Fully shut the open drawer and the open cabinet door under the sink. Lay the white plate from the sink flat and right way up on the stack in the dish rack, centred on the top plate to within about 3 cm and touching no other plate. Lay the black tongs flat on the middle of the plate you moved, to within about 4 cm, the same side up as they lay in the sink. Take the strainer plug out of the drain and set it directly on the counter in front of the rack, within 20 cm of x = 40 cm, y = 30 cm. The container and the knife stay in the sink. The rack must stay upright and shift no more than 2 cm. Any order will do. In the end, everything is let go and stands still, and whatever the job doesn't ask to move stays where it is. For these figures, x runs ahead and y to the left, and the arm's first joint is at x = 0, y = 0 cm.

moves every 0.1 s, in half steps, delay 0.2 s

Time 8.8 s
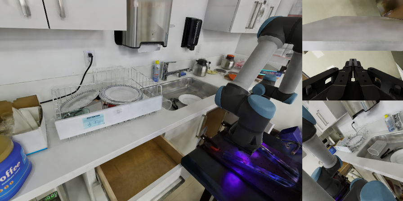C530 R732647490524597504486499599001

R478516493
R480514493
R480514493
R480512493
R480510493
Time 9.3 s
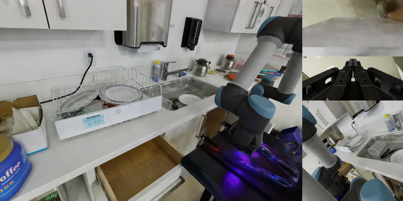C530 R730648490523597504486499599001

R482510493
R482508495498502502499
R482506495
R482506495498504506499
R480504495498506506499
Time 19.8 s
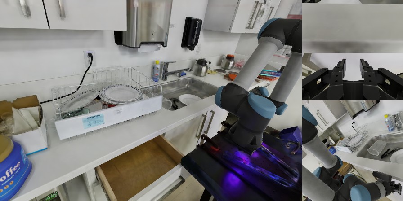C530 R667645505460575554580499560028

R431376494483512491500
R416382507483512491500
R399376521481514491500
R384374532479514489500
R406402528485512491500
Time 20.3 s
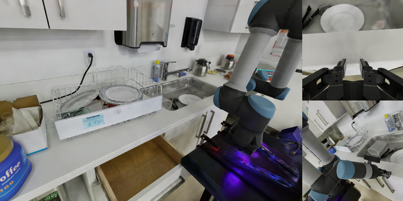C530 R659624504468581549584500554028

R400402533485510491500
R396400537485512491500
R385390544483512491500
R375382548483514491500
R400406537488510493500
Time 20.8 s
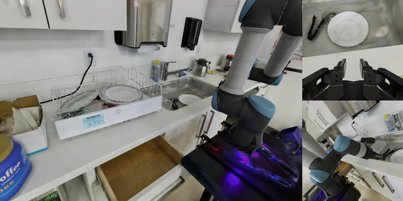C530 R643608509475587543587501549028

R398404539485510491500
R426430527490508495500
R449450517494504496500
R469470510
R484484505
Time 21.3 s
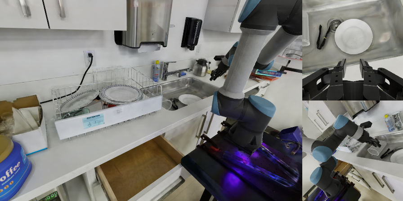C530 R628594515481591538590501544028

R492492503
R496496500
hold
hold
hold
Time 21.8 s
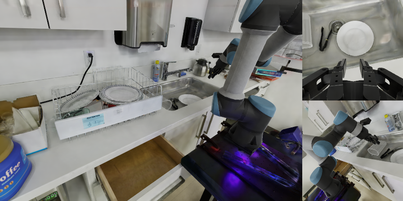C530 R625591516482591537590500543028

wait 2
R494508506498500500500
R475526520494502498500
R445554542490502499500
R402594563484502499500
R359636579480502497500
R315676582476502496500
R344650564482502495500
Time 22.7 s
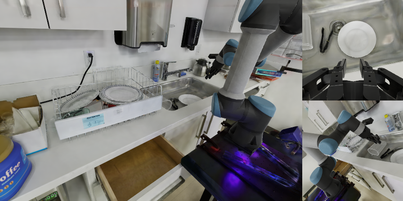C530 R619595520483592534590501543028

R319676552482502493500
R300696535481502491500
R339662521486502493500
R324680505485502491500
R325684489487502491500
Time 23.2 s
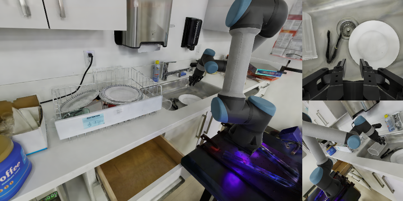C530 R594618530486596525591503542028

R363648485491502493500
R372642476491502493500
R402614476493500492500
R433584480496500494500
R459558485
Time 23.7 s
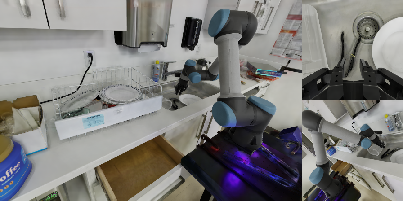C530 R570641530490597521591501541028

R479538489
R490526493
R496520494
R498518494
R500514496
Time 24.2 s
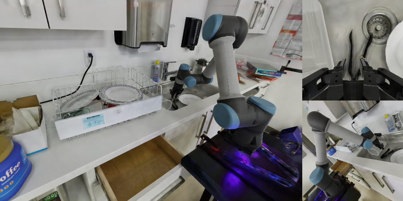C530 R564648528491598520591500541028

R500510496
R502506498
hold
hold
hold
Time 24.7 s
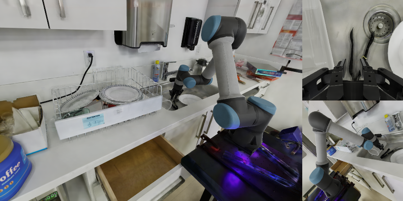C530 R563650528492598519591500541028

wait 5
R498504500500502500495
R498512502500502500495
R496520502500502500495
R496528502
R494534502500502500500
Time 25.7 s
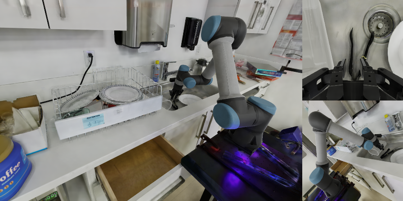C530 R563650528492598519591500541026

R494536502
R494538502500504502500
R494538502
R492538503
R492536503
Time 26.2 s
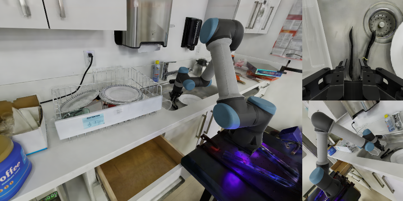C530 R563654528492598519592500539023

R494536502
R494528500
R494526500
R494524502
R494524502
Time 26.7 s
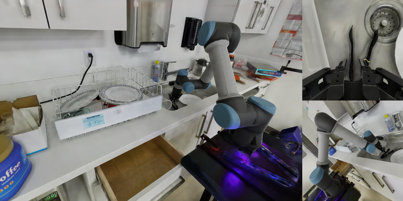C530 R563659529491598519592501538023

R494524502
R494522502
R494522502
R494520502
R496516502
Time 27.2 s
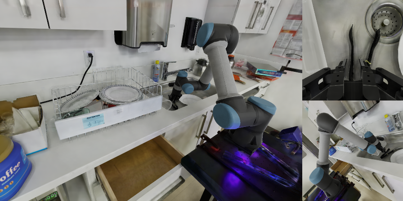C530 R562662529491598519592501538023

R496516500
R496516500
R496516500
R496514500
R496514500
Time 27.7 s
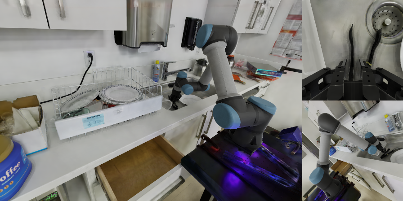C530 R562664529491598519592501538023

R496514500
R496514500
R496514500
R496512500
R494512500
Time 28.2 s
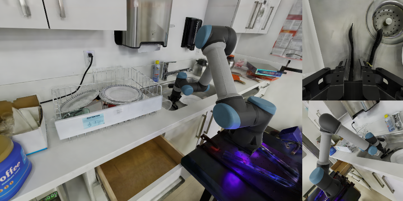C530 R562665529491598519592501538023

R494512500
R494512500
R496512500
R496512500
R496510500
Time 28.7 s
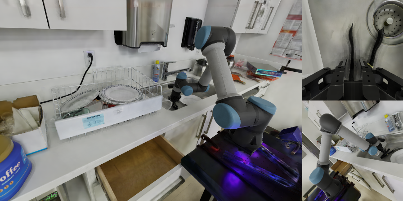C530 R562666530491598519592501538023

R496510500
R496508500
R496506500
R496506500
R498504498
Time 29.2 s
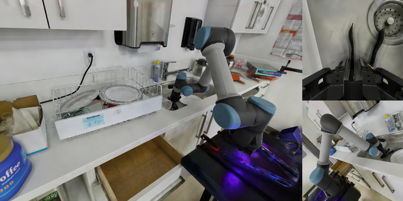C530 R562667530491598519592501538023

hold
hold
hold
hold
R502500500500502500477
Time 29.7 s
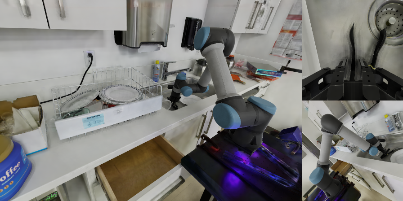C530 R561668530491598519592501539023

R502500500500502500477
R502500500500502500477
hold
R500500500500500500491
R500500500500500500492
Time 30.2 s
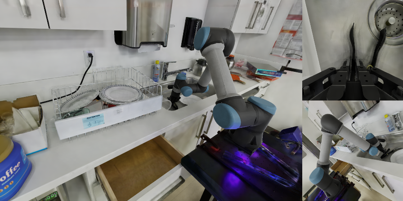C530 R561667530491598519593501538009

R500500500500500500492
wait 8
R500474500
R500450500
R508422503
R513400509
R513414511
R511434509
R507456508
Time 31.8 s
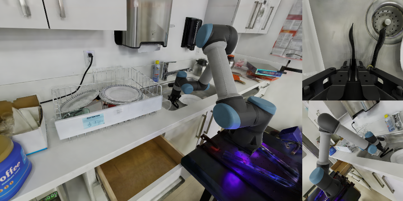C530 R562661530492598519593501538008

R503470508
R500478506
R500482506
R500484506
R500488504
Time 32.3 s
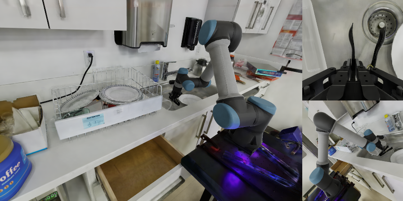C530 R563656530492598519593501538008

R500494504
R500498502500500500494
R500502500500500500494
R500504500500500498494
hold
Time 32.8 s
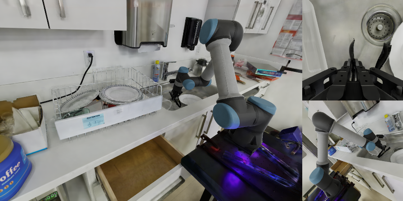C530 R563654531491598519593501538007

hold
hold
R498504500
R498504498
R498504498
R498504498
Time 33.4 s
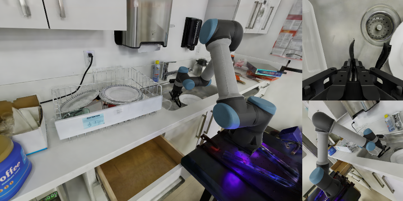C530 R563654531492598520593500538007

R500504498
R500504498
R500504498
R500504498
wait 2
R523502517
R580506557
R659510602498498502494
R733514637
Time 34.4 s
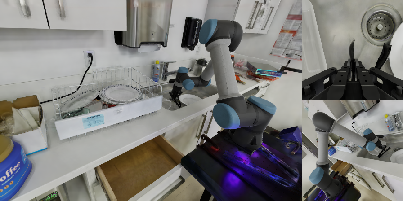C530 R564655531492598519593500538007

R704512615
R722512610
R688508584
R640506559
R593504538
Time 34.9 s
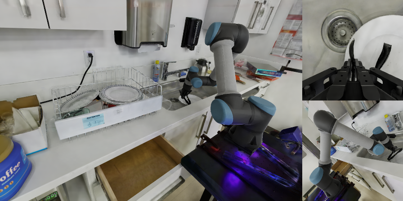C530 R591656547491598518592501539007

R553502521
R527500510
R514500505
R508500501
R504500502
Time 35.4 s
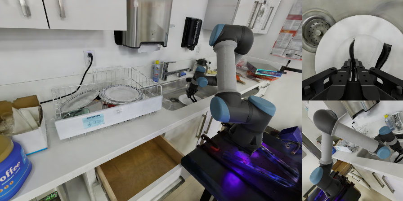C530 R605657553491598518592501539007

hold
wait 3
R494502504
R491506511
R487508515
R485510517
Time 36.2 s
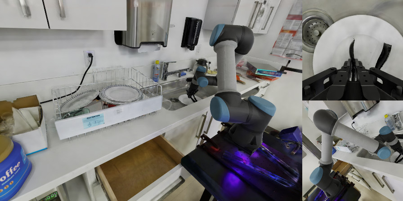C530 R605657554491598519592501539007

R485510517
R485510517
R485510515
R487508513
R487508511
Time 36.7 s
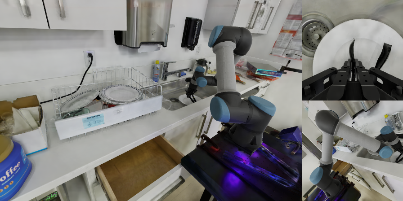C530 R604659556491598519592501538007

R489506511
R489506509
R491506509
R491506509
R492504507
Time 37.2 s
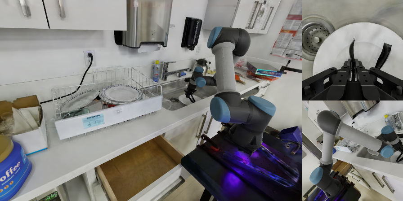C530 R602660558491598519592501538007

R494506504
R494506502
R496508500
R496508500
R498508500
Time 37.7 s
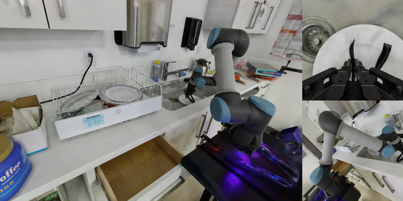C530 R602660559491598518592501538007

R498508500
R498508500
R498506500
R498506500
R498508500
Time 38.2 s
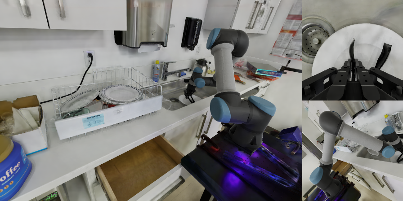C530 R602662559491598518592501538007

R498506500
R498506498
R498504498
R498504498
R498504498
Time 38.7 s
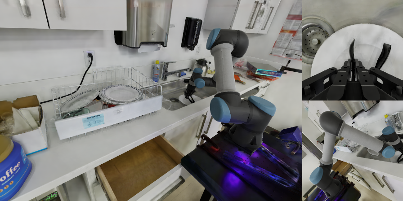C530 R601662559491598519592501539007

R498504498
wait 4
R498500498502500500534
R498500498502500500534
R498500498502500500534
R498500498500500500534
R500500498500500500521
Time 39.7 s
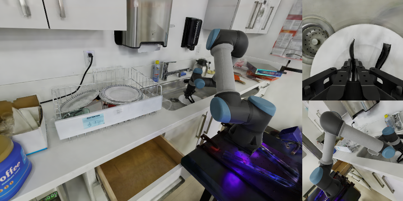C530 R601663559491598519592501539013

R500500498500500500507
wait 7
R505482492
R509468479
R504456472501502490500
R498444466503506480500
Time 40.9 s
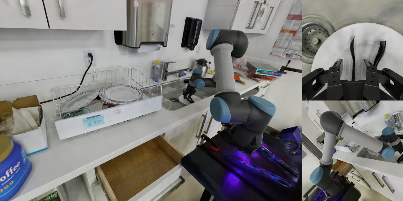C530 R601663558491598519592501539040

R486450473504508470500
R474458478505510460500
R471466486508510461500
R465472490507510457500
R461474492509512455500
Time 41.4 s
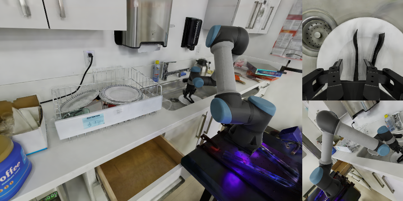C530 R600658554503598519593490536040

R464474496507510459500
R462478494507512457500
R459484493507512455500
R463488492505510460500
R461490492505510458500
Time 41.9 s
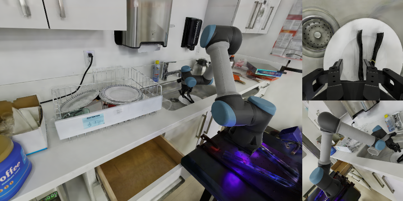C530 R595655552525594522590469530040

R461490492505510456500
R463492492505510458500
R463492492505510460500
R465492492506510462500
R467492492506508464500
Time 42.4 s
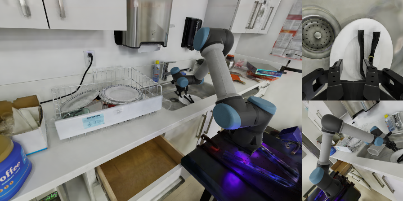C530 R590653550547585522582449524040

R470494494504508468500
R472494494504508470500
R474496496504506474500
R476496496502506476500
R478496495503506478500
